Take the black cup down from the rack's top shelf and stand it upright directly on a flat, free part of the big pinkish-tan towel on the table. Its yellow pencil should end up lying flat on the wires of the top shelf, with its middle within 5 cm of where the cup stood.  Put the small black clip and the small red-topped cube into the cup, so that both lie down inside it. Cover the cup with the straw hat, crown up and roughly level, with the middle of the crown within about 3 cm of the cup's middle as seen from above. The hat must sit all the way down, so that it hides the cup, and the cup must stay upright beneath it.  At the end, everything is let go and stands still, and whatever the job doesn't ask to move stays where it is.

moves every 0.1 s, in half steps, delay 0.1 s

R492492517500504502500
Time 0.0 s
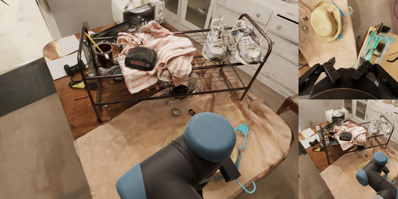C551 R522643287501600501530501404085

R485486533501510504500
R467472567501518506494
R458464587501526508494
R447454609503530510488
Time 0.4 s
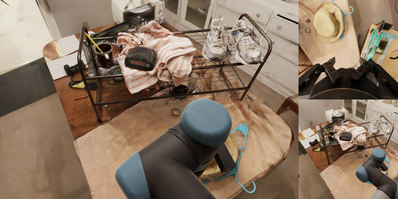C551 R520640293500600502524502403085

R442452616504534512494
R439452620504534512489
R439452622502534512495
R441450622502534512490
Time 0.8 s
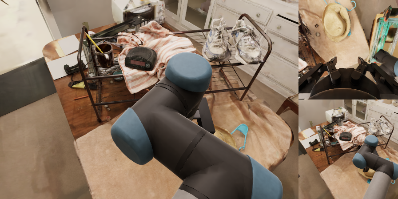C551 R509630316494600505501505400071

R441450622502534514495
R441450620502536514489
R439452620502534512494
R439452620502534512489
